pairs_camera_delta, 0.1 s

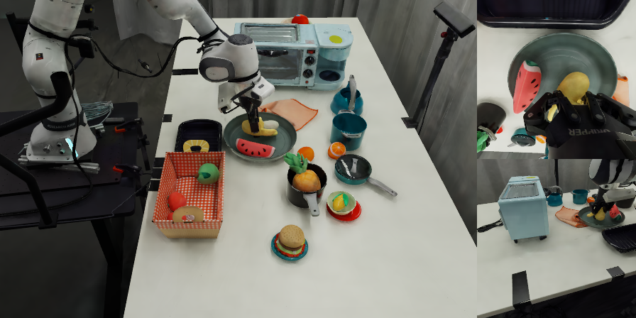R 60 -99 1400, 16 72 67, -2 -68 73, 43. Camera 924, 0 -73 -69

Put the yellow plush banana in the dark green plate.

position x=+11 y=+3 z=+5 rotation rx=+0.2 ry=+0.6 rz=-0.6 grip=-40
